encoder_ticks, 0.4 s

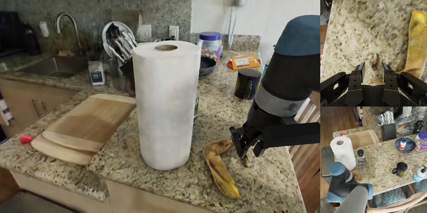R joints -157 -79 134 -154 -99 224, 364 259 44, 18 -9 -98, 38 93 -1, 32. Camera 156 602 384, 76 -38 -52, -46 -89 -2
262,1151,3577,301,925,4602,32

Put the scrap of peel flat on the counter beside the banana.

273,1009,3518,499,925,4612,85
